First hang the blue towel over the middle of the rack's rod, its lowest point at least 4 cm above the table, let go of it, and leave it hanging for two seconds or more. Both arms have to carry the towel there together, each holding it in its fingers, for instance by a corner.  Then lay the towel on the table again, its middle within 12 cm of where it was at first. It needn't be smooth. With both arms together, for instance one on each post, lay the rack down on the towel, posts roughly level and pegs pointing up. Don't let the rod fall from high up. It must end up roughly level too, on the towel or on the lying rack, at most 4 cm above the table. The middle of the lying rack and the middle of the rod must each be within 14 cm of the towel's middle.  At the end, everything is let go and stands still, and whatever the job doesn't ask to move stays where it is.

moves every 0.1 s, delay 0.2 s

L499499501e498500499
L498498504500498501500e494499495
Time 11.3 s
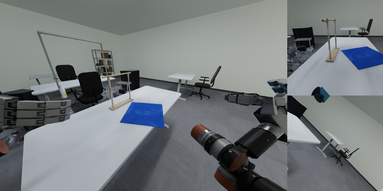C524 R608537335501537593400502500141e604606306 L373559334498536593594468514145e338585302 E500523

L496497508500495502500e488498491
L492497513500492503500e482496486
L488497517501490505500e477494480
L485498522501488507500e473490475
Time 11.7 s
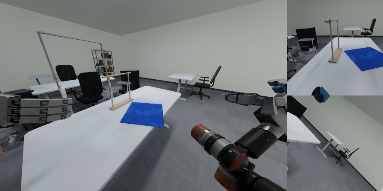C524 R608537335501537593400502500141e604606306 L372558337493535593593469519144e334584299 E500523

L479501526501486508500e471487470
L472505529502484510500e470484466
L464508532503482513500e471480461
L454511532504481516500e472474457
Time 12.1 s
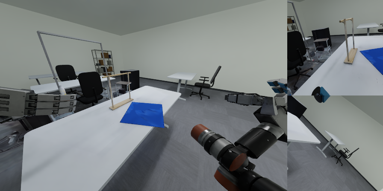C524 R608537335501537593400502500141e604606306 L364557347472530591591478535144e323579287 E500523

L443513529504480519500e475470454
L433514524505480522500e480465452
L423511517505481525500e485461450
L415510507504481528500e492457450
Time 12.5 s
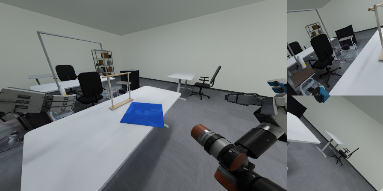C524 R608537335501537593400502500141e604606306 L343560361442512580580496559144e312567269 E500523

L408498496505481531500e496452447
L408497485502483534500e505451454
L411486475501485535500e512452456
L417478465499487535500e518452460
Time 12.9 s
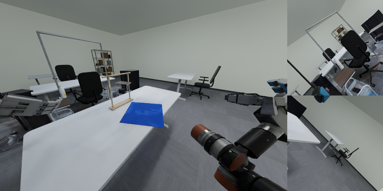C524 R608537335501537593400502500141e604606306 L306562363425475561558521579144e310549249 E500523

L426470459498489534500e523454464
L436465455497490533500e527458469
L448461454495491532500e529461474
L459460455494493529500e530466479
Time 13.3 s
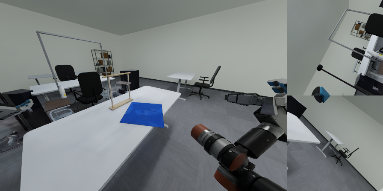C524 R608537335501537593400502500141e604606306 L273550348438438549525543587144e318530232 E500523

L469461459494494526500e529470483
L478466463494495521500e526476487
L486472471495496517500e522481490
L491479478497497512500e516487494
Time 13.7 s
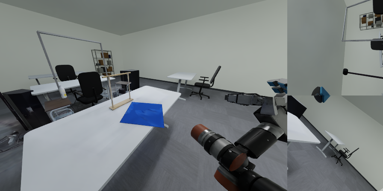C524 R608537335501537593400502500141e604606306 L257533330464422550496555583144e329516224 E500523

L496488488497499507500e510492497
L498496495e504497499
hold
hold
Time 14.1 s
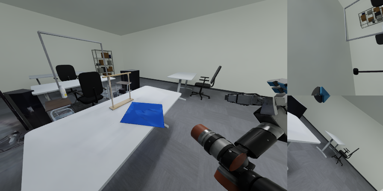C524 R608537335501537593400502500141e604606306 L253526323474419553485558580143e336511221 E500523

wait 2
L498500499499499501500e502497503
L491500494497497505500e504495505
L483500487493496510500e506493509
L477499482488495515500e509490513
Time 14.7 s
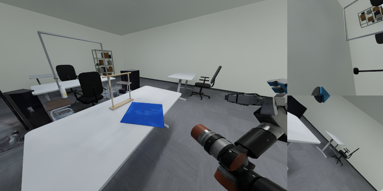C524 R608537335501537593400502500141e604606306 L252526322475419554483558579143e337510222 E500523

L473497477483494520500e512487518
L473493474478494524500e515485524
L476489472473495527500e518484529
L483485474466498530500e521485535
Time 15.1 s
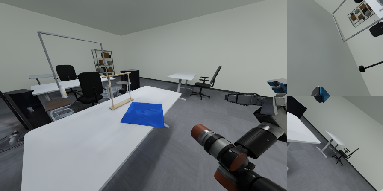C524 R608537335501537593400502500141e604606306 L242524313491428568461566564143e341506229 E500523

L491483478460500531500e523486541
L500483483454501531500e526489547
L509487489447503529500e528493551
L517490490442504526500e530499557
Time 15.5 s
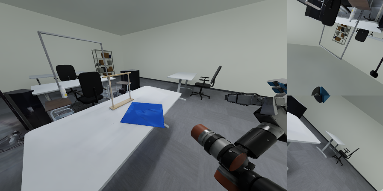C524 R608537335501537593400502500141e604606306 L237517303514476596429565526144e350500245 E500523

L526497492435504523500e532506559
L531497487433501519500e533513561
L538495482431498515500e534522563
L546489477430493512500e534531562
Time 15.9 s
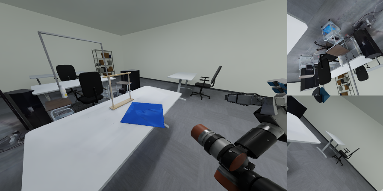C524 R608537335501537593400502500141e604606306 L244515300515555582410542487144e361499265 E500523

L556479474432488510500e535539559
L569467478435483510500e534547554
L582457486440478511500e533553548
L596453497445475513500e532557541
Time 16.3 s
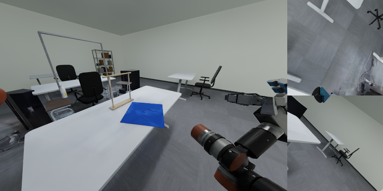C524 R608537335501537593400502500141e604606306 L268508288496598480411488455144e377515294 E500523

L609455510452473516500e530560533
L618463524459473518500e528560525
L622476532466475520500e525558518
L621492536472478521500e523556511
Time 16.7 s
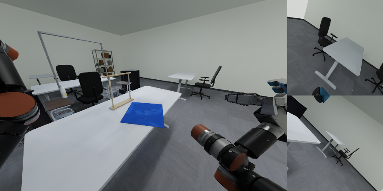C524 R608537335501537593400502500141e604606306 L312489288504554416438435456144e390538310 E500523

L615506536478481521500e521551506
L602517533484485520500e518544502
L587523527488489518500e514538499
L570523520491492515500e511531498
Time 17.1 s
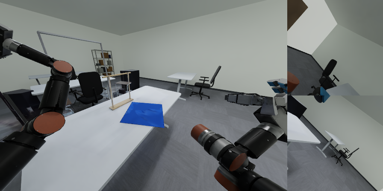C524 R608537335501537593400502500141e604606306 L362487302523523405475407472144e400560315 E500523

L550520513494495511500e508522497
L527513507497497506500e505513498
L510505503e502505499
hold
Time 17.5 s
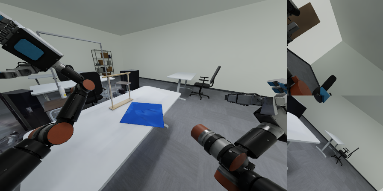C524 R608537335501537593400502500141e604606306 L388495310530517406496402481144e404572314 E500523

hold
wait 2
L502498497501499502500e499502500
L508494488504495507500e494501502
L518490476507490513500e487500504
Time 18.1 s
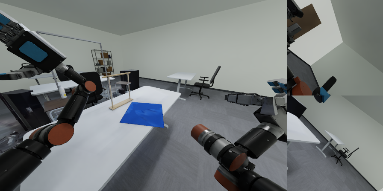C524 R608537335501537593400502500141e604606306 L390496310530517406498402481144e404572314 E500523

L529488467510485519500e481499506
L542492463513481525500e475497507
L554501463514476529500e469496507
L564513469514472531500e464497506
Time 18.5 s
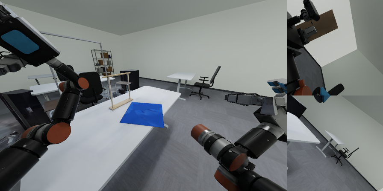C524 R608537335501537593400502500141e604606306 L400492299540536416525407472144e397572316 E500523

L571527480514469532500e460497505
L572542495513467532500e458497502
L567557511512465531500e456498500
L557568526512465529500e454499497
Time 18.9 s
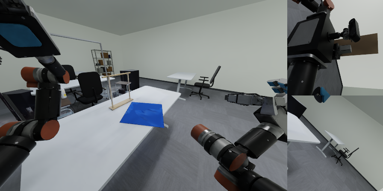C524 R608537335501537593400502500141e604606306 L429500288544571445575437478144e382571318 E500523

L544574537512467527500e455498494
L529576544511469524500e458499492
L514574546510472521500e460501489
L502569543509477518500e464501488
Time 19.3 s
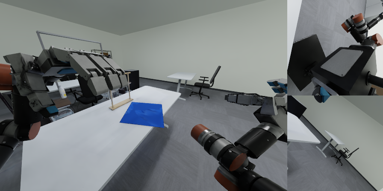C524 R608537335501537593400502500141e604606306 L451529301527594479596476516144e363570316 E500523

L495561538508481515500e470501488
L491549530506485512500e476501490
L491536521504490509500e482500492
L494520511502494505500e490500495
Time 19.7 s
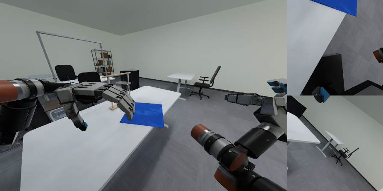C524 R608537335501537593400502500141e604606306 L453555317508600496590494543144e350571312 E500523

L498507504501498502500e496500498
hold
hold
hold
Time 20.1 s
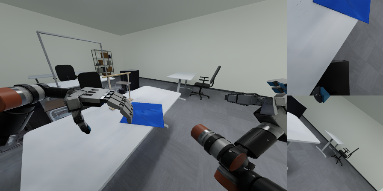C524 R608537335501537593400502500141e604606306 L450564322500600500586500551144e345570309 E500523

hold
Le491489496
Le483477492
Le482471490
Le483469488
L499498500e483465486
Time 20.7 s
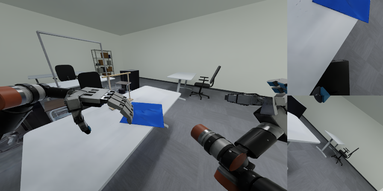C524 R608537335501537593400502500141e604606306 L450565322500600500586500551144e342565308 E500523

L499496501e484463484
L498496502e487470488
L498496502e489477492
Re512493484 L499498502e489476493
